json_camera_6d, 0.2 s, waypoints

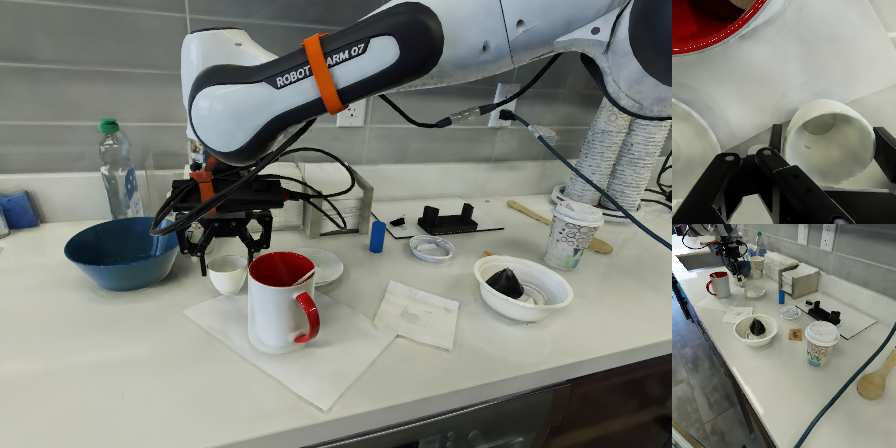R -174 73 619, -7 90 43, -96 5 -27, 64. Camera 395, 8 -90 -44
{"arm": {"position": [-0.174, 0.073, 0.619], "rotation": [0.262, 0.438, -0.860, -0.962, 0.051, -0.267], "gripper": 0.064}}

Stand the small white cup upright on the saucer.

{"arm": {"position": [-0.166, 0.024, 0.597], "rotation": [0.256, 0.436, -0.863, -0.964, 0.049, -0.261], "gripper": 0.023}}
